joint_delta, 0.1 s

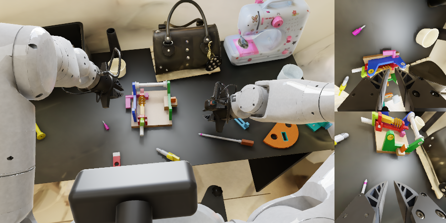R joints 21 -39 -65 -99 53 -1 11, 453 -204 65, 37 45 -81, 93 -16 33, 16. L joints -33 -97 95 -86 74 26 22, 526 98 128, 28 -39 -88, 96 1 30, 22. Camera 0 -27 856, 51 -4 -86, -7 -100 0

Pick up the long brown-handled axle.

R554629420325372655334499 L500500500500500500500499
